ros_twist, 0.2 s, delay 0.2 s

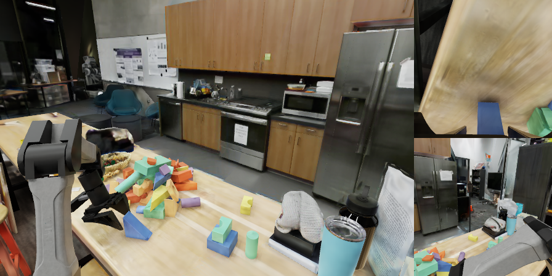R 291 130 54, 10 -34 -93, 95 30 0, 58. Camera -136 -382 556, 85 42 -33, 45 -89 1

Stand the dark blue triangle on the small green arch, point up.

twist: {linear: {x: 0.003, y: 0.001, z: -0.009}, angular: {x: -0.50, y: -0.17, z: -0.01}}
gripper: {position: 0.057}
